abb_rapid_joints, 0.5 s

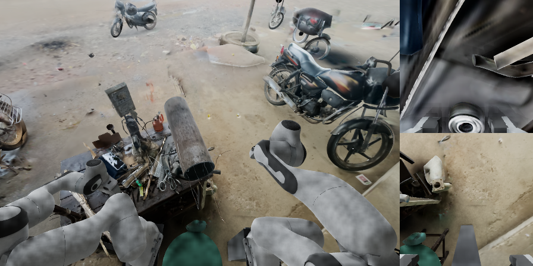R joints 0 -38 -1 -158 0 120 45, 331 -315 307, -1 1 -100, -1 -100 -1, 73. L joints -54 -51 117 -146 87 120 50, 212 613 15, -26 7 -96, -27 -96 0, 38. Camera -109 10 1072, 62 3 -78, 5 -100 0
T_ROB_R: MoveAbsJ [-0.1,-37.6,-1.0,-158.4,0.0,120.2,45.0], vmax, fine, tool0;
T_ROB_R: g_MoveTo 73.0;
T_ROB_L: MoveAbsJ [-54.2,-51.1,116.9,-146.2,87.4,120.2,50.5], vmax, fine, tool0;
T_ROB_L: g_MoveTo 38.1;

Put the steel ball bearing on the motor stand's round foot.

T_ROB_R: g_MoveTo 49.7;
T_ROB_L: MoveAbsJ [-54.2,-51.1,116.9,-146.2,87.4,120.2,50.9], vmax, fine, tool0;
T_ROB_L: g_MoveTo 20.0;
